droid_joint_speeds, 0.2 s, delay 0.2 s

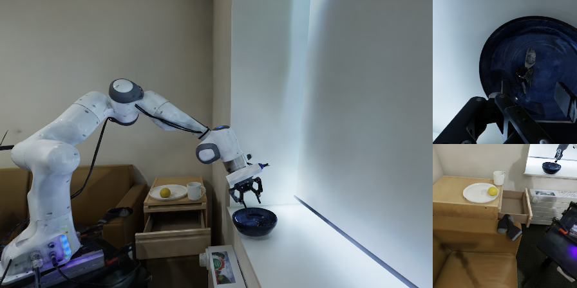R joints 11 48 -53 -106 62 149 -117, 561 -450 368, 26 -28 -92, -59 71 -39, 57. Camera -199 -850 737, 78 61 -14, 61 -79 0

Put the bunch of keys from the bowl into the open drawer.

[-0.25, 0.26, 0.20, 0.29, 0.19, -0.10, 0.20, 0.35]
